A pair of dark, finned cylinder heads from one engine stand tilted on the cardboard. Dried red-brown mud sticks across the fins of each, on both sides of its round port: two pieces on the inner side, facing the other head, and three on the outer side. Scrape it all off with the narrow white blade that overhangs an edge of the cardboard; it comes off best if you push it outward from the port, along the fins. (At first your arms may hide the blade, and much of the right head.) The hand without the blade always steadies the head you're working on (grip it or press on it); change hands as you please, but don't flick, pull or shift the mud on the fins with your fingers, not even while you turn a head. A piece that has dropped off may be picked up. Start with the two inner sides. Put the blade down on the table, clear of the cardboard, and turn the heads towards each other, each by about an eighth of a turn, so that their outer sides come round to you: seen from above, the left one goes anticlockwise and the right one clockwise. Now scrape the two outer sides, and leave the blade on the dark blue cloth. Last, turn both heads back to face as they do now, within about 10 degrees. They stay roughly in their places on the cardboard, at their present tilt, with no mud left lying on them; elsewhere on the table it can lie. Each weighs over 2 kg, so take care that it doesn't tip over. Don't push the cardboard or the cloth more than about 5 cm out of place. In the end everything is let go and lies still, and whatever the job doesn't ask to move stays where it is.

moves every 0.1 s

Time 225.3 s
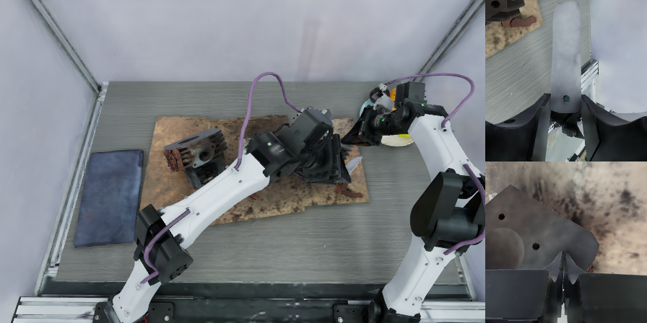C564 R574690358449575542579560487000 L558659314576564515566426484032

R495509490497495500500 L499498503
R495509490497495500500 L500495503
R495509490497495500500 L501493502
R495509490497495500500 L501493500
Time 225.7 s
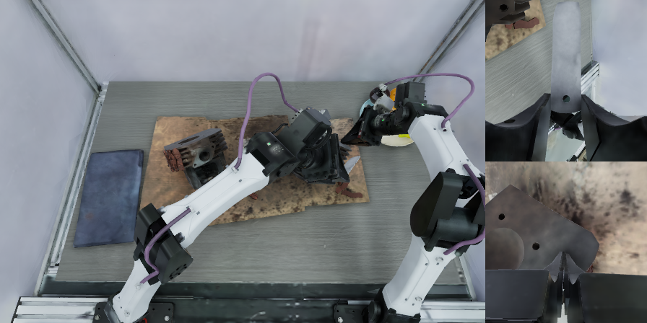C564 R574690358449575542579560487000 L558660314575564516566426485032

R495509490497495500500 L501494499
R495509490497495500500 L500495499
R495509490497495500500 L500495499
R495509490497495500500 L500496499
R495509490497495500500 L500496499
R495509490497495500500 L500496499
R495509490497495500500 L500496499
R495509490497495500500 L500496499
R495509490497495500500 L500496499
R495509490497495500500 L500496499
R495509490497495500500 L500496499
R498506490494495501500 L489490496503500500490
R501503491491494501500 L479484493504499501490
R505495495491494501500 L461476493509498503490
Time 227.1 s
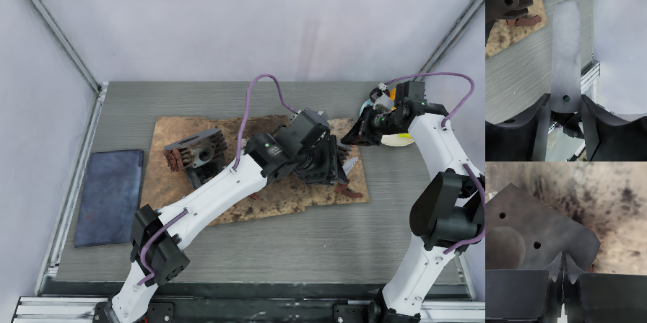C564 R573689357449576540579560486000 L555660313575565517567427485032

R510488499491494502500 L449467497514496503490
R514477505495495501500 L436463503519494505490
R517465512500496500500 L429465508522492506490
R508453517510494495500 L425473510524491509490
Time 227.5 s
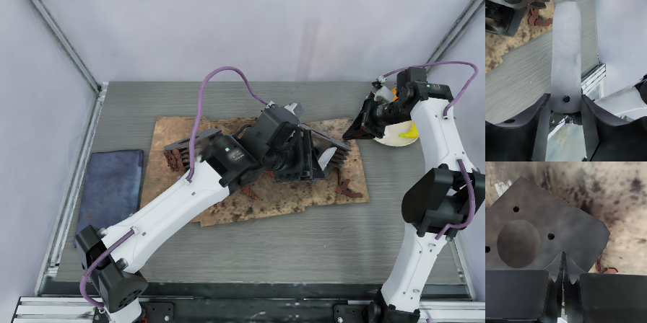C564 R573682358447578532578560484000 L537647312572563530569431479032

R497446517516492492500 L424483511524490511490
R480446513523490489500 L423491510523490513490
R468446513528488486500 L423496509522489514490
R458450508531487485500 L422500508522488515490
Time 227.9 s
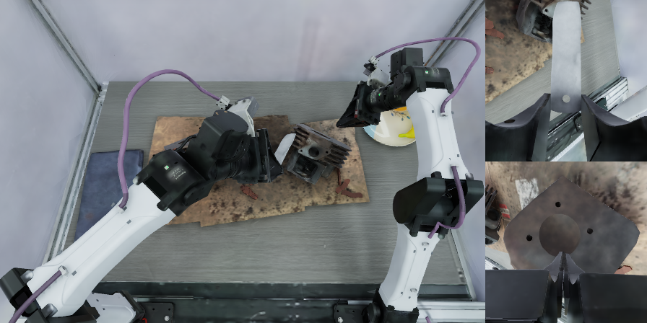C564 R562669359448578535583556498000 L513641313562560550577442473032

R455442508537487485500 L421503506521488516490
R453441507540488487500 L421506504520487518490
R451444509541488489500 L421510503519486519490
R449454509539489491500 L422516502517486520490
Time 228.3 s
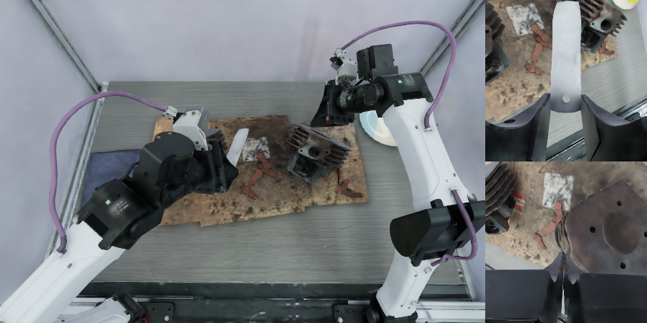C564 R541657352449574543586546523000 L489640311548555569587457474032

R447462509537489492500 L422522500515485522490
R445472506535490493500 L424526498512485522490
R444475504534490495500 L426529497510484522490
R444479502533491497500 L435531496506486520490
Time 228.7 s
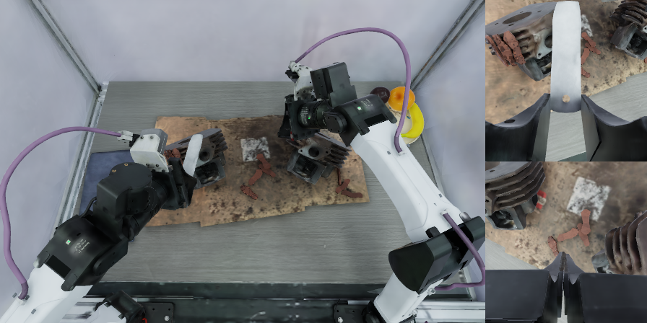C564 R519657343446570547583535544000 L467645308528551581595475483032

R444481501532491499500 L443531496504487519490
R446487500530492500500 L458527498501490516490
R446492498529493501500 L469525500499493513490
R448500497526493501500 L481519502498495510490
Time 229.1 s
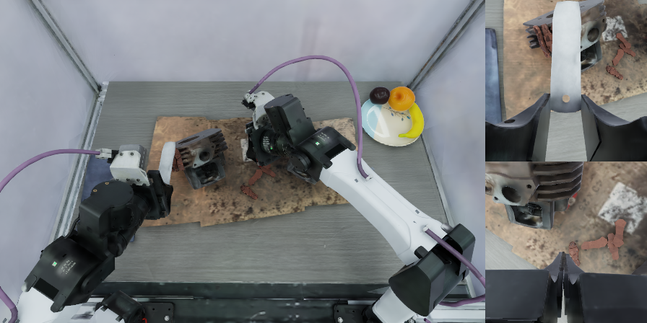C564 R500664331442567546576526559000 L455650307515550585599485492032

R449506497524494501500 L488516503498497508490
R452513500521494501500 L494513503498498506490
R454521503518495501500 L495513503498499505490
R460522511515497501500 L496512503498499505490
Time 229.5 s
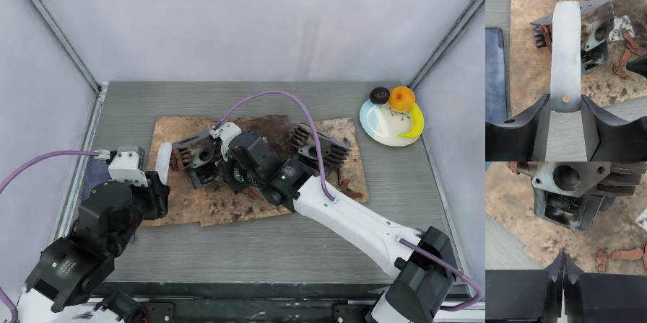C564 R485673320438566544570519569000 L453650307513551585599488493032

R465523518513499501500 L497512503498499504490
R475514527511501502500 L497510503498499504490
R482502533511502504500 L498507503498499502490
R488491535511503506500 L499504503
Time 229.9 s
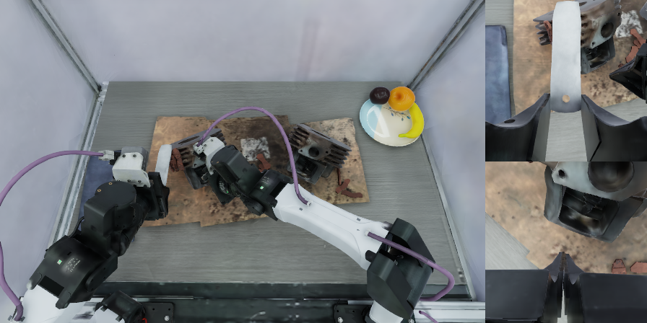C564 R478683317439568541568517571000 L452653307510552584599491493032

R490485535512503506500 L500502502
R491482534512503506500
R492482533512503506500
R492482533511503506500
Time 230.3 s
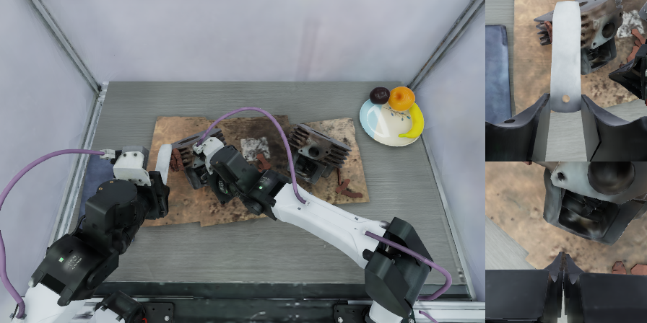C564 R478683318439567542568517571000 L452653307510553584599491494032

R493482533511503506500
R493483530511503505500
R494483524509502505500
R497486518507502504500
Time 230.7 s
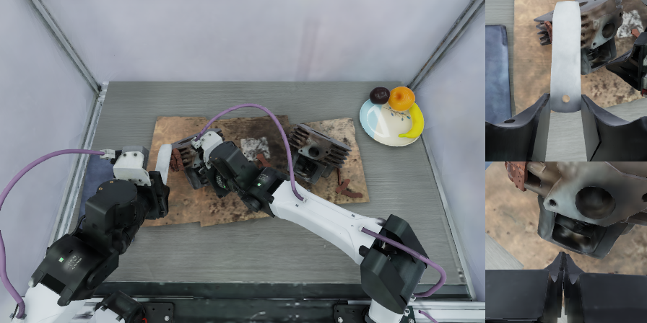C564 R476681323438563547569514571000 L452653307510553584599491494032

R498490510504501503500
R498496504
hold
R499501498
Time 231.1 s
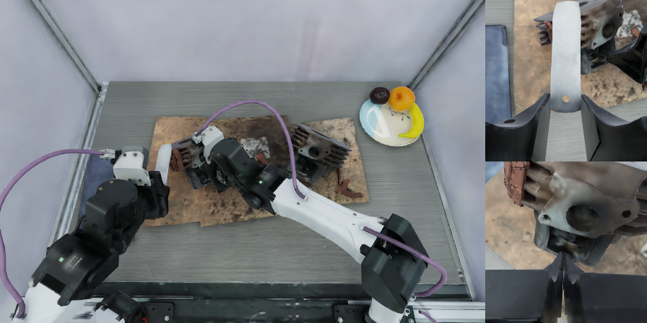C564 R475678326437559550569513571000 L452653307510553584599491494032

R500502497
R500502497
R500502497
R500502497
R500502497
R500502497
R500502498
R501502498
R501502498
R501502498
R501502498
R501502499
R503505505
R504508511500499500500
R501510515 L502500500
R497508520501499502500 L503500500500501499490
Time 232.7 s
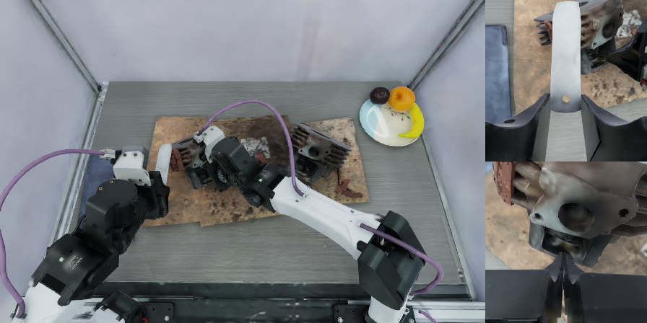C564 R476682327438561549569514571000 L452653308510553584599491494032

R493504519503499503500 L512505498498504493490
R489499517504499504500 L521510496496507486490
R489496514505498504500 L529517494494509481490
R490495513505498504500 L533521493493511477490
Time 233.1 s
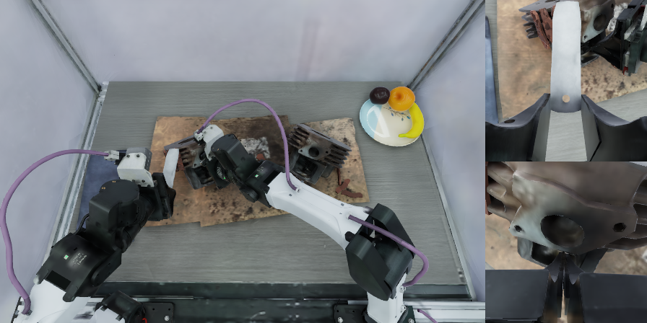C564 R475685330438562549569514570000 L456658306518556581598481491032

R492495512505499503500 L531521494493510479490
R494497512504499503500 L528519497494509481490
R494498511504499503500 L520513501497506486490
R494499511504499503500 L514510505499504491490
